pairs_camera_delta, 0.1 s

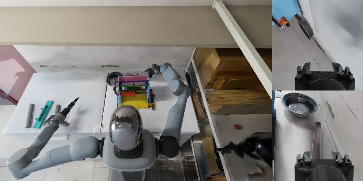R 82 -162 1433, -58 9 81, 21 -94 25, 64. L -523 79 1253, 36 -66 66, -58 40 71, 65. Camera 1177, -1 -56 -83

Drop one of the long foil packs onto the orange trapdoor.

R: position x=-33 y=+8 z=+18 rotation rx=+0.4 ry=-3.2 rz=+1.5 grip=+1 | L: position x=-34 y=+8 z=-6 rotation rx=-1.0 ry=-3.4 rz=+1.8 grip=+1
